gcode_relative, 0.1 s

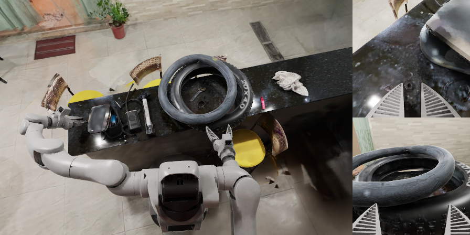R 349 -251 147, 92 2 -39, 2 -100 0, 118. L 493 596 47, 42 -36 -83, -64 -77 1, 29. Camera -130 14 1231, 46 -2 -89, -6 -100 -1

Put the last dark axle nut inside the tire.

T1 G91 G1 X0.0 Y0.0 Z0.0 A0.0 B0.0 C0.0 S118.5
T2 G91 G1 X1.8 Y-1.0 Z-1.4 A0.0 B-0.1 C0.0 S30.6
